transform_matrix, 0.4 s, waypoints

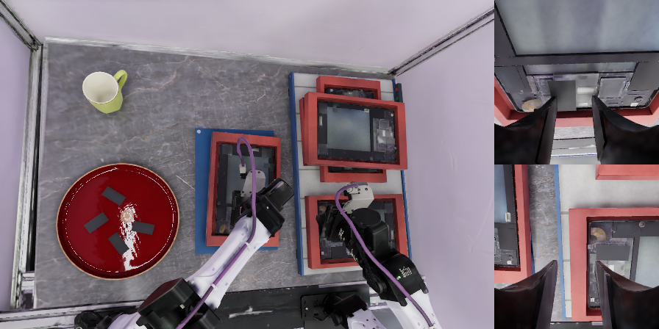R 272 -226 150, 56 0 -83, 1 -100 0, 39. L 259 -20 39, 4 -4 -100, -5 -100 3, 36. Camera 307 171 900, 13 -23 -96, -1 -97 23
right matrix: 0.831 0.010 0.556 0.272 0.011 -1.000 0.003 -0.226 0.556 0.004 -0.831 0.150; gripper: 0.039
left matrix: 0.998 -0.049 0.044 0.259 -0.047 -0.998 -0.036 -0.020 0.046 0.034 -0.998 0.039; gripper: 0.036

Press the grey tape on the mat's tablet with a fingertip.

right matrix: 0.832 0.012 0.555 0.272 0.012 -1.000 0.004 -0.226 0.555 0.003 -0.832 0.150; gripper: 0.040
left matrix: 0.998 -0.048 0.045 0.258 -0.046 -0.998 -0.047 -0.018 0.047 0.045 -0.998 0.057; gripper: 0.035
